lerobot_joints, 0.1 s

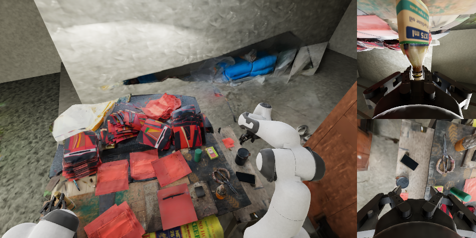R joints -11 18 -13 -107 10 122 100, 572 -500 210, -1 9 -100, -12 99 9, 85. L joints 66 33 -5 -122 -109 102 -69, 488 706 170, 99 -11 0, 11 99 -1, 28. Camera -100 149 1194, 71 -17 -69, -23 -97 0
{"right_j1.pos": -10.9, "right_j2.pos": 17.7, "right_j3.pos": -12.6, "right_j4.pos": -107.5, "right_j5.pos": 9.5, "right_j6.pos": 121.9, "right_j7.pos": 99.7, "right_grip.pos": 100, "left_j1.pos": 65.6, "left_j2.pos": 32.7, "left_j3.pos": -4.9, "left_j4.pos": -121.8, "left_j5.pos": -108.9, "left_j6.pos": 101.6, "left_j7.pos": -68.7, "left_grip.pos": 33}

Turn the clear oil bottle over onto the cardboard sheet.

{"right_j1.pos": -10.9, "right_j2.pos": 17.7, "right_j3.pos": -12.6, "right_j4.pos": -107.5, "right_j5.pos": 9.5, "right_j6.pos": 121.9, "right_j7.pos": 99.7, "right_grip.pos": 100, "left_j1.pos": 65.6, "left_j2.pos": 34.5, "left_j3.pos": -4.9, "left_j4.pos": -121.1, "left_j5.pos": -108.8, "left_j6.pos": 101.1, "left_j7.pos": -67.3, "left_grip.pos": 0}
